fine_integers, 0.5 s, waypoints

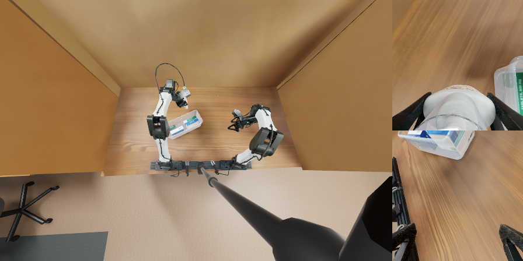R 284 -228 150, 2 72 -69, 76 -46 -46, 92. L 496 127 147, 28 -50 -82, -90 -44 -4, 61. Camera -19 43 922, 32 -1 -95, -1 -100 0
28425,-22759,15038,-21658,-9808,-4471,9195,49579,12652,14655,23292,-14707,7545,6137

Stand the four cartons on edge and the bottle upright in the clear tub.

28430,-22771,15043,-21714,-9821,-4536,9266,46614,15687,18655,27043,-9081,8639,5094
